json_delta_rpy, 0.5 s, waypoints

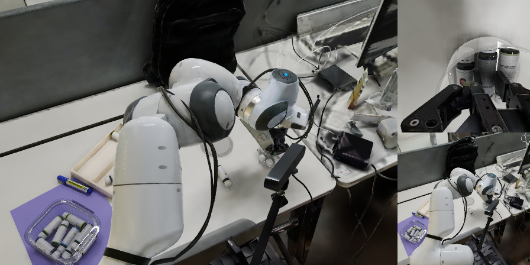R 413 -570 33, 2 -7 -100, 100 -1 2, 20. Camera -171 6 1002, 59 -30 -75, -44 -90 0

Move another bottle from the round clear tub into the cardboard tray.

{"arm": {"position": {"x": -7.8, "y": 8.1, "z": -27.5}, "rotation": {"roll": 0.4, "pitch": 0.5, "yaw": -2.6}, "grip": 0.25}}
